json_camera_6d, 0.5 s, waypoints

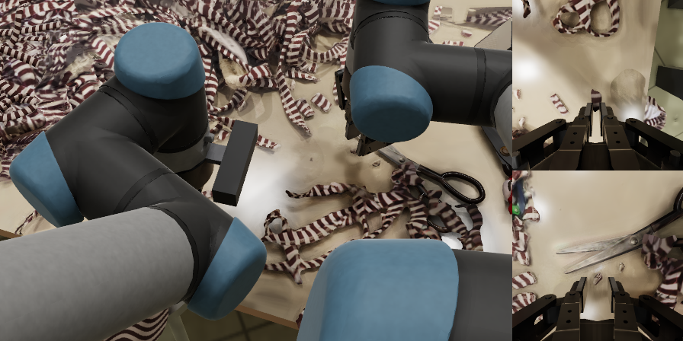R 145 -47 884, 0 52 85, 43 77 -47, 24. L -83 53 799, 1 53 85, -25 83 -51, 8. Camera 768, 0 -52 -85
{"right": {"position": [0.145, -0.047, 0.884], "rotation": [0.901, -0.373, 0.223, 0.434, 0.769, -0.469], "gripper": 0.024}, "left": {"position": [-0.083, 0.053, 0.799], "rotation": [0.969, 0.208, -0.134, -0.248, 0.825, -0.508], "gripper": 0.008}}

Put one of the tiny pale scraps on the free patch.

{"right": {"position": [0.145, -0.038, 0.894], "rotation": [0.890, -0.389, 0.237, 0.456, 0.756, -0.470], "gripper": 0.024}, "left": {"position": [-0.083, 0.052, 0.799], "rotation": [0.970, 0.206, -0.131, -0.244, 0.825, -0.511], "gripper": 0.004}}
